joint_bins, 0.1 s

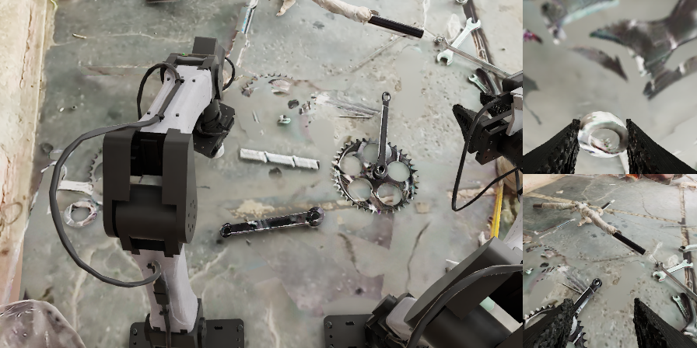R joints -47 84 56 -23 -61 -46, 340 -313 211, 85 37 -38, 39 -92 -1, 50. L joints -7 116 83 -59 0 -69, 363 125 39, -3 0 -100, 88 -48 -3, 38. Camera -12 27 865, 35 0 -94, -3 -100 -2

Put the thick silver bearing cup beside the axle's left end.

128 128 128 128 128 128 137 128 129 126 130 128 128 0
